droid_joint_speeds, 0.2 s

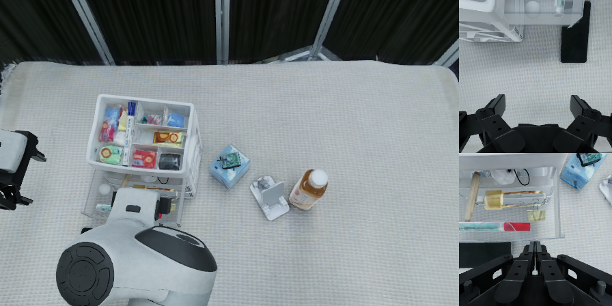R joints 29 -7 31 -147 -20 147 35, 264 139 191, 28 -2 -96, -7 -100 0, 1. L joints 11 -18 16 -154 1 134 73, 351 410 200, -1 -8 -100, -100 5 0, 85. Camera 173 -5 884, 36 1 -93, 6 -100 1

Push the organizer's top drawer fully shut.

[-0.13, 0.20, -0.11, 0.20, -0.18, 0.00, -0.10, 1.00, 0.00, 0.00, 0.00, 0.00, 0.00, 0.00, 0.00, 0.00]
